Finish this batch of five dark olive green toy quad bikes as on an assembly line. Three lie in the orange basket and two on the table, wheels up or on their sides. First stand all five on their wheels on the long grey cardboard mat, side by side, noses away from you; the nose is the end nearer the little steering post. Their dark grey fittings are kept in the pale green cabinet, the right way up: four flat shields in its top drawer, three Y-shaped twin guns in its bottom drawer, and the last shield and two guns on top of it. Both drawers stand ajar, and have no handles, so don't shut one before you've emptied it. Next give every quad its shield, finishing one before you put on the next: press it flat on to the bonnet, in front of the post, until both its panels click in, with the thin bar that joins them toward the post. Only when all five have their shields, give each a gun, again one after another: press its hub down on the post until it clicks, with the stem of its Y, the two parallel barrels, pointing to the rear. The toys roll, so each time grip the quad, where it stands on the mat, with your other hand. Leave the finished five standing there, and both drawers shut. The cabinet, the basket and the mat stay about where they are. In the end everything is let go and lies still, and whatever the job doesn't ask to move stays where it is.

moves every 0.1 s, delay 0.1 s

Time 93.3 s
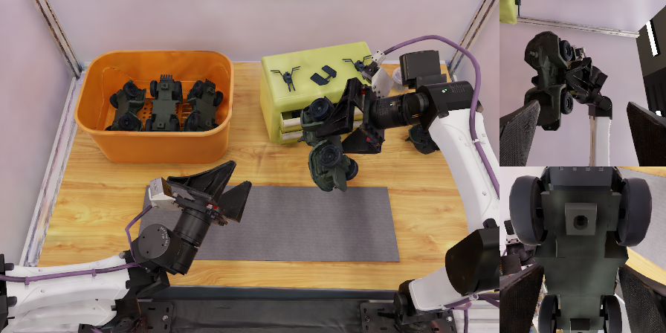C559 R535668369419554524557582506073 L499669350541484590475403494085

R468460500502497518490 L512474502502499493500
R473463500502497516490 L507469501503499491500
R475465499503497515490 L508472501503499492500
R478469497502496514490 L508476501503499494500
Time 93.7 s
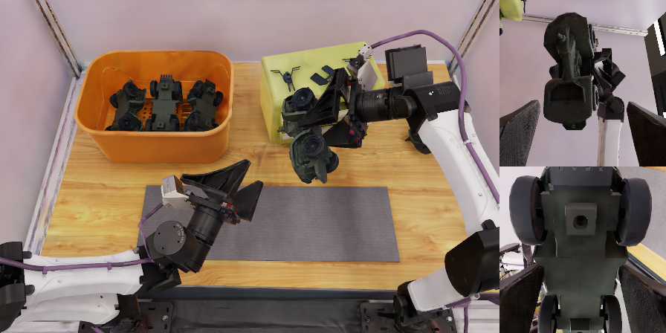C559 R527662370414545523547588504073 L504667351541484590475403495085

R482473496502496513490 L505476501503499494500
R486476495502496511490 L504477501502499494500
R487478495502496510490 L503477501502500494500
R488478494503496509490 L504478500502500494500
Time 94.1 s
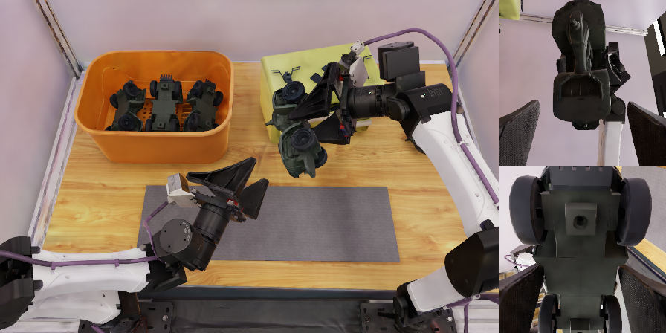C559 R523659371411540523541591503073 L505666351541484590474404494085

R489479494503496509490 L504480500502500494500
R489480493503496508490 L505481500502500495500
R492481493503496507490 L503481500502500495500
R494482493504496506490 L501480500502500494500
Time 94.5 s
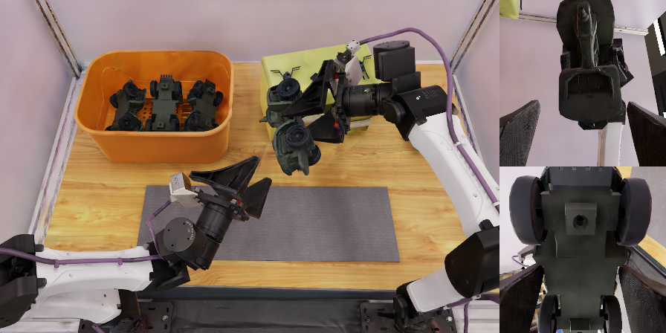C559 R520658371410536522538593502073 L507666351541484590475403495085

R497484493504496506490 L500480500502500494500
R498485493504496505490 L500481500502500494500
R498485492504496505490 L500481500502500494500
R499485492505496504490 L500481500502500494500
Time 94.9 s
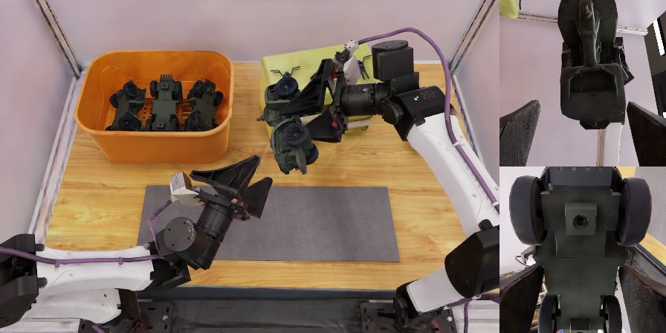C559 R520657371409535522536593501072 L507665351541484590474404494085

R499486493505496504490 L499483499502500495500
R500488493504497503490 L499489499501500497500
R500490495503499502490 L499496499
R501492496
